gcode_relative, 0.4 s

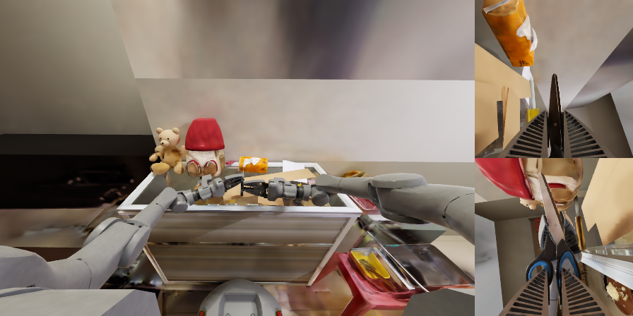R 411 -10 137, 18 98 -3, -14 0 -99, 17. L 495 0 123, 44 -89 7, -14 1 99, 22. Base. Camera -107 27 596, 87 0 -50, 0 -100 1

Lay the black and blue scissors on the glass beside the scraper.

T1 G91 G1 X-0.1 Y0.0 Z0.4 A0.0 B0.0 C0.0 S11.1
T2 G91 G1 X-0.3 Y0.2 Z0.4 A-0.3 B0.1 C0.1 S14.7
